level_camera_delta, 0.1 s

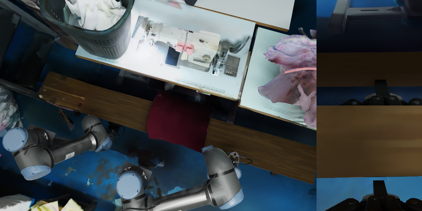R 476 1742 -31, 13 97 22, 95 -6 -30, 0. L -314 2005 319, 23 56 79, 96 0 -27, 0. Camera 2155, 0 98 20, 100 0 0

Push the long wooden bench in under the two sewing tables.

R500501503501499500500 L501502503500500500500
